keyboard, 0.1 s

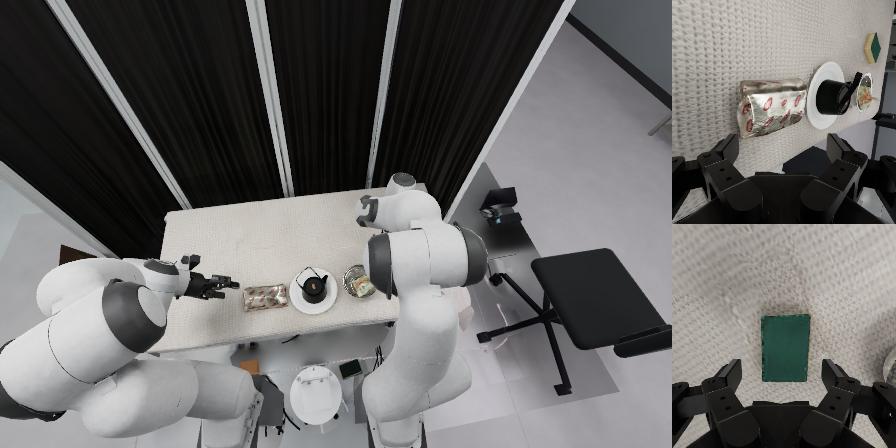R 214 1040 630, -2 100 0, -34 0 -94, 76. L -335 1007 384, 69 71 11, 70 -70 11, 85. Camera 1133, 2 84 55, 100 -2 0

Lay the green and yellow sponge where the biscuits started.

R> r6
